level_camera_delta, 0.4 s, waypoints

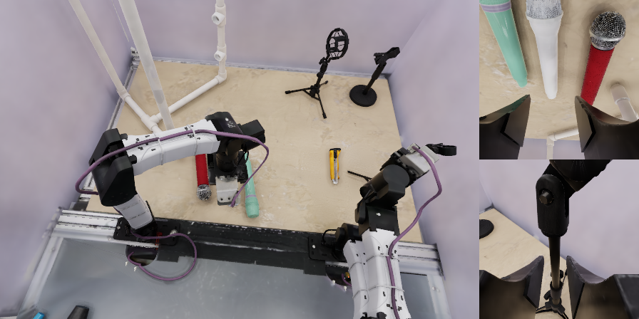R 488 656 335, 81 1 58, 58 -2 -81, 30. L -28 744 361, -1 100 -2, -99 -2 -12, 56. Camera 869, 2 89 46, 100 -2 0

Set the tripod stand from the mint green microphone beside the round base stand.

R500497501502500501470 L500500500
